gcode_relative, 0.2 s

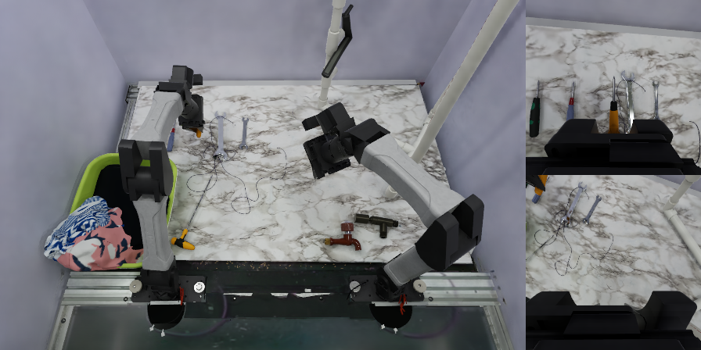R 278 -128 165, 35 22 -91, 43 -90 -5, 47. L 487 252 88, 42 -9 -90, 0 -100 10, 15. Camera -161 44 948, 49 0 -87, 0 -100 0

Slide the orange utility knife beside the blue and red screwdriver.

T1 G91 G1 X0.1 Y0.7 Z0.0 A0.3 B0.3 C0.0 S46.4
T2 G91 G1 X-1.1 Y3.0 Z-30.4 A0.8 B4.2 C-0.1 S0.0
